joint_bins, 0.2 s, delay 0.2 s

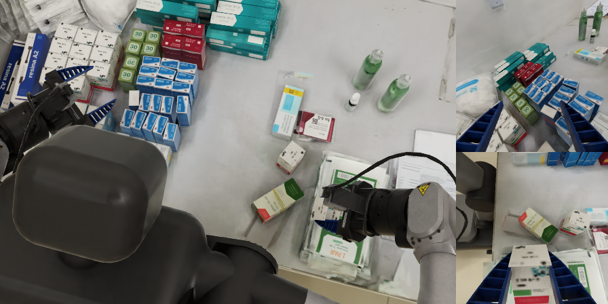R joints 22 -85 -7 -98 56 -71 -14, 225 -360 173, 3 62 -79, 100 -4 1, 44. L joints 23 22 9 -136 -114 -46 -33, 359 175 227, 78 -53 -34, -62 -75 -24, 83. Camera -39 -217 1338, 28 7 -96, 25 -97 0

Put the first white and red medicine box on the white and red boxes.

98 147 150 129 123 129 137 0 114 138 126 149 169 109 155 205
